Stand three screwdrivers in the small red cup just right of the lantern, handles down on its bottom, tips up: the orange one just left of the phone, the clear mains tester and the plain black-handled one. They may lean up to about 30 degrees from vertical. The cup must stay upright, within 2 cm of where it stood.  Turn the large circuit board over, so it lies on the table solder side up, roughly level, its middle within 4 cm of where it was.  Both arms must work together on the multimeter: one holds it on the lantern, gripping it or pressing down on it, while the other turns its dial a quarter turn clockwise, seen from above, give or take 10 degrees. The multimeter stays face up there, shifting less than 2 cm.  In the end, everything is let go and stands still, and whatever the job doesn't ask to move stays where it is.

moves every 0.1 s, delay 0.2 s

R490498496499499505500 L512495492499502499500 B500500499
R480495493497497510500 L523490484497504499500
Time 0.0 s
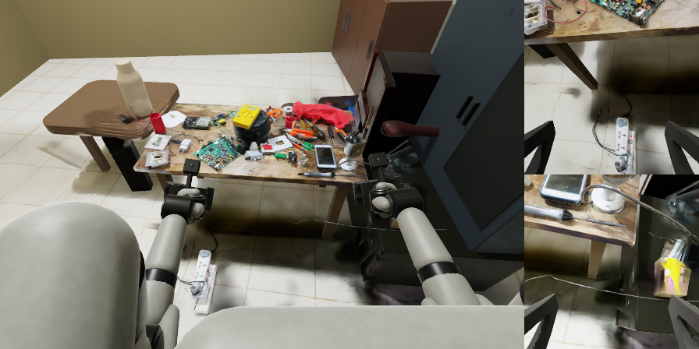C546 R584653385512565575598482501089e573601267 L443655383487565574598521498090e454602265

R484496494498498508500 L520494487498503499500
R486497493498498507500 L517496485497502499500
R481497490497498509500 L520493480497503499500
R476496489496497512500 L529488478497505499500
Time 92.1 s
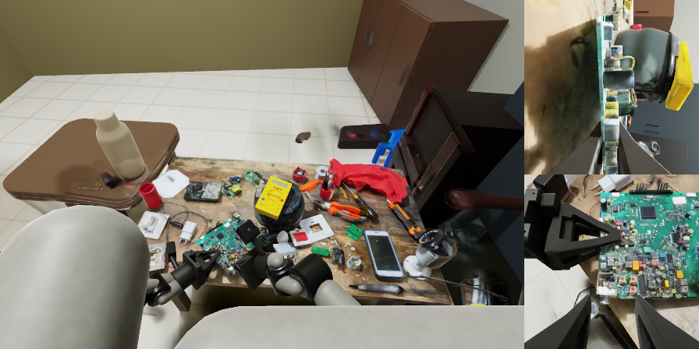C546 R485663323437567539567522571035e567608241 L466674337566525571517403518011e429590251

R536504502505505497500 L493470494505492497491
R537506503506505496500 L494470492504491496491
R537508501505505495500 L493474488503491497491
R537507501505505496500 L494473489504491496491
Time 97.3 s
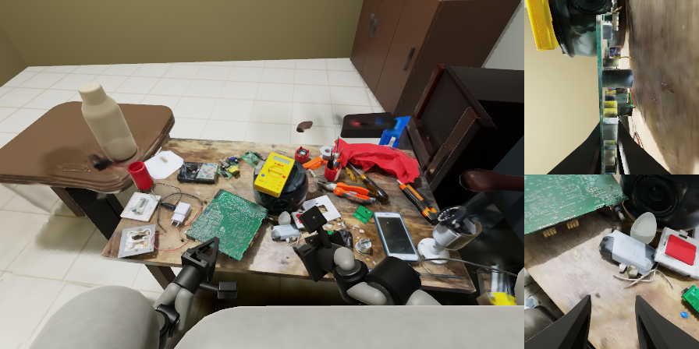C546 R521643329455565561581500559035e591599232 L470648335540511591485599494011e456606218

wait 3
L500503500499500500514
L500506500497500499507
L500509500495500500513
L500509500494500501506
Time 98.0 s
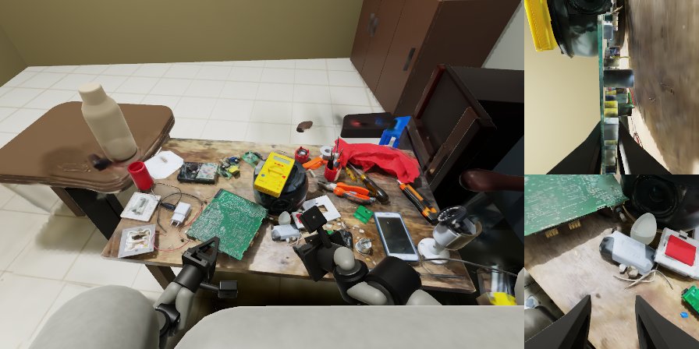C546 R521642329455565561581500559035e591599232 L470649336539512591485599493015e456606218

L500509500494500502511
L500508500494500502508
L498504493497500501506
L495502486
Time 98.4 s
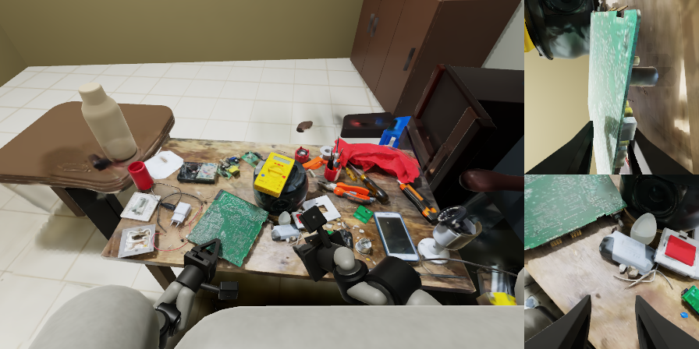C546 R521642329455565561581500559035e591599232 L469653336538522590482597484029e456606218

L490501476
L488499469
L487487466e492485469
L487476464e494481464
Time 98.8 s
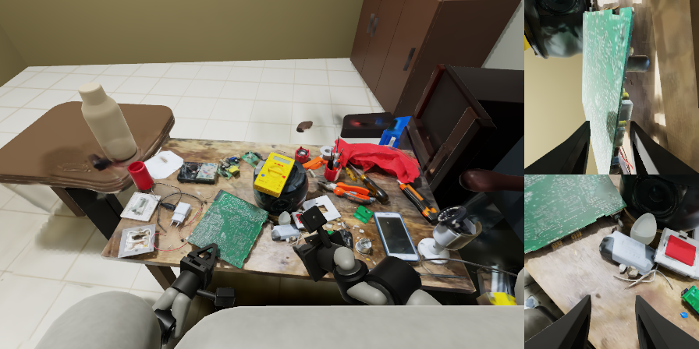C546 R521642329455565561581500559035e591599232 L467654331538524589480596482032e455604214

L489473469
L493478474
L498489484
L496495495500497498500e530508499
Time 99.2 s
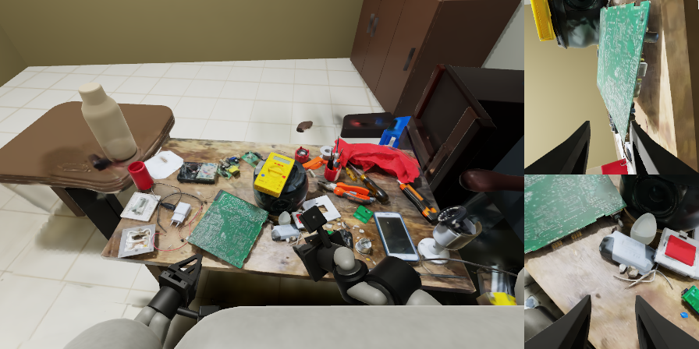C546 R521642329455565561581500559035e591599232 L462644319539523589480597483032e455598203

L500500497
L498500499
hold
hold
